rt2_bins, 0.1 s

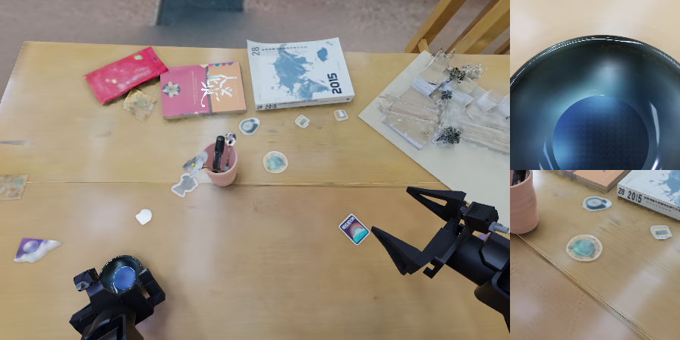R 378 -150 198, 69 59 -42, 65 -76 -1, 98. L 271 355 23, 49 29 -82, 49 -87 -1, 99. Camera 303 104 617, 35 -4 -94, -4 -100 3

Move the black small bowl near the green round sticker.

0 128 128 128 128 128 128 0 132 130 127 128 128 128 0
